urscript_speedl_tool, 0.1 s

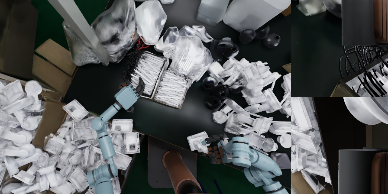R 340 937 -231, -97 23 0, -14 -62 77, 77, tips -71 -62 115, -97 -158 118, -68 -159 116, -14 -81 62, 5 -92 53. L -99 965 105, -42 82 39, 52 -14 84, 127, tips -80 53 119, -110 196 100, -84 207 96, -12 82 61, 8 92 53. Camera 1082, 0 100 7, 100 0 0

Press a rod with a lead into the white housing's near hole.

speedl(in_tool([0.000, 0.000, 0.000, 0.00, 0.00, 0.00]), a=5) # right
rq_move(122) # right
set_thumb([0.000, 0.000, 0.000]) # right
set_index([0.000, 0.000, 0.000]) # right
set_middle([0.000, 0.000, 0.000]) # right
set_ring([0.000, 0.000, 0.000]) # right
set_little([0.000, 0.000, 0.000]) # right
speedl(in_tool([-0.016, -0.009, -0.004, 0.00, 0.00, 0.00]), a=5) # left
rq_move(30) # left
set_thumb([0.000, 0.000, 0.000]) # left
set_index([0.000, 0.000, 0.000]) # left
set_middle([0.000, 0.000, 0.000]) # left
set_ring([0.000, 0.000, 0.000]) # left
set_little([0.000, 0.000, 0.000]) # left
